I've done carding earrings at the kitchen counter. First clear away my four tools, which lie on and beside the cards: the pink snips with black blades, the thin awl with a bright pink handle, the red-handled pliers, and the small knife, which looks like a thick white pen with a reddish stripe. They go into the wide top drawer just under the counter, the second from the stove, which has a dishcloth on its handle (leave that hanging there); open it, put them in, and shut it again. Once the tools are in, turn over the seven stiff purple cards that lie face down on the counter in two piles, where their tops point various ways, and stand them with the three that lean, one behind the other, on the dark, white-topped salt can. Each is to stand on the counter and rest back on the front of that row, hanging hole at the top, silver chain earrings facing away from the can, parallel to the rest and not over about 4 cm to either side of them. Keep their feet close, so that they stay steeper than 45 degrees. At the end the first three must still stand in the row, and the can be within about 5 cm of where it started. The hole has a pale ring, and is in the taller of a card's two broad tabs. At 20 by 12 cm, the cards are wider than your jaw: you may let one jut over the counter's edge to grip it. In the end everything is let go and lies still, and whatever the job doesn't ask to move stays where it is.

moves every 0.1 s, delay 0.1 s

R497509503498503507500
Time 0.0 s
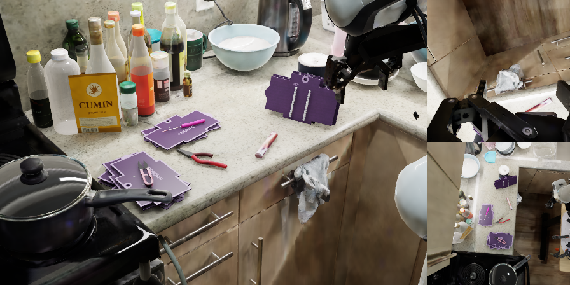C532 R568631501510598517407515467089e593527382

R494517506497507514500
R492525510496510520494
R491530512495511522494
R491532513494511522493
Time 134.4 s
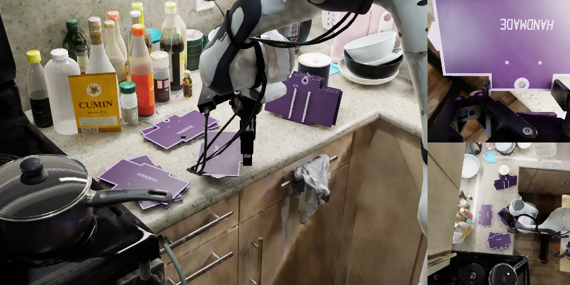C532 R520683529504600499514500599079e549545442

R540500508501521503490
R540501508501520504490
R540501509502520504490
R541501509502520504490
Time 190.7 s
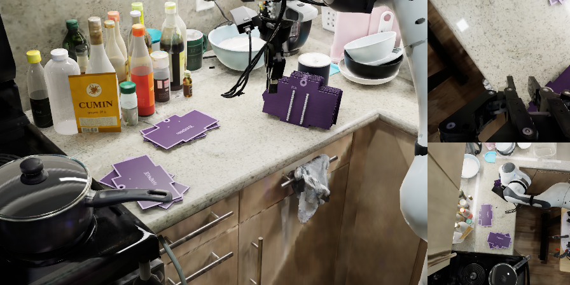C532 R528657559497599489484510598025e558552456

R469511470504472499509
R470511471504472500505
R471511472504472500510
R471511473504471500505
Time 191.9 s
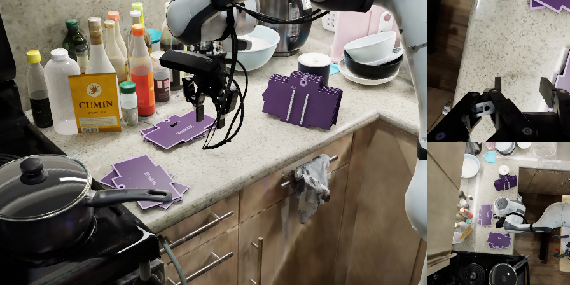C532 R491667535500600492415504552054e550550448

R469513477505472500509
R468514478505472500505
R468516479505471500509
R467517480505471500505
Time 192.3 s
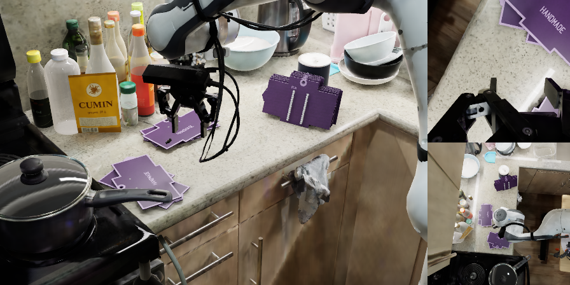C532 R480669527500600494404502526065e547550447

R466518481505471500508
R465518481504471500505
R464518482504471501510
R463517484505472501505
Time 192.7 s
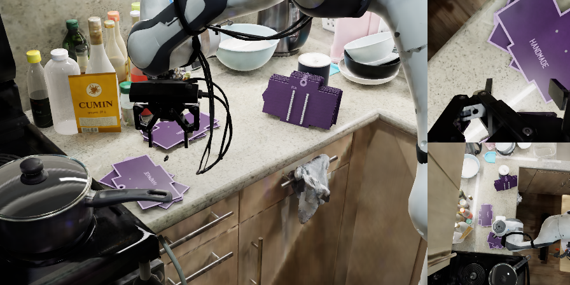C532 R469672518501600495400501498074e543552446

R462517486505472501509
R461517486505472501505
R460517486505472501509
R462517488504473501505
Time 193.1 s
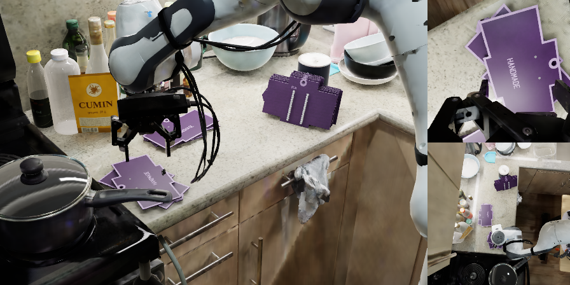C532 R458676511500600496405499470085e540555446

R470515493504479501500
R481512500504464501500
R490509506504447501500
R496506509503434501500
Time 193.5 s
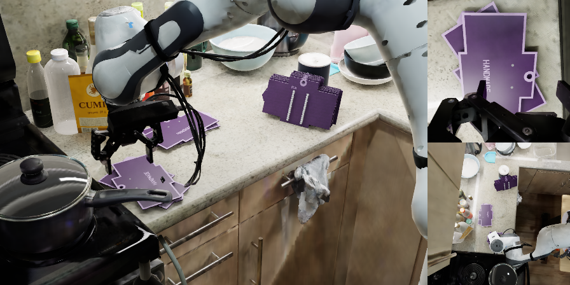C532 R451678507500600498420499440089e537558447

R498505509502428501500
R500505509502425501500
R500506507502424501500
R500506505502423500500
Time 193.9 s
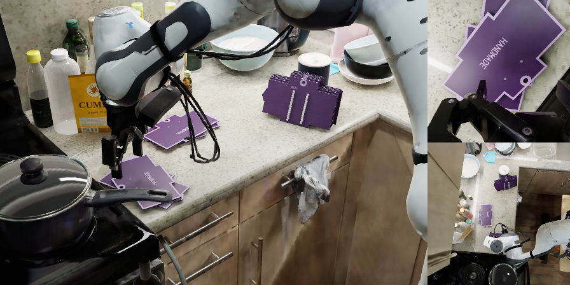C532 R450678509499600498483498402089e540559450

R500506503501423500500
R495511499501445499500
R491516497501468500500
R488519495502485499500
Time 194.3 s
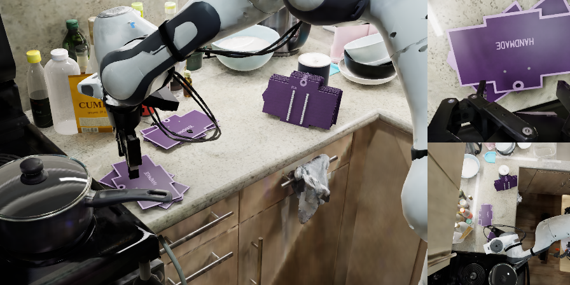C532 R450679508500600498542498409089e542561453

R490516496502493499500
R490515498502496500500
R490513499502497500500
R490513500503497500500
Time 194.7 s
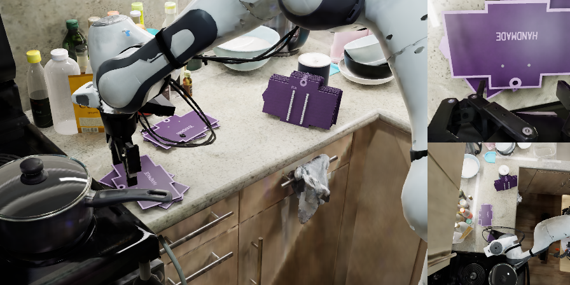C532 R448682506500600497546497411089e541563454

R490513500503498500500
R490513499503498500500
R490513500503498500500
R491512501503499500500
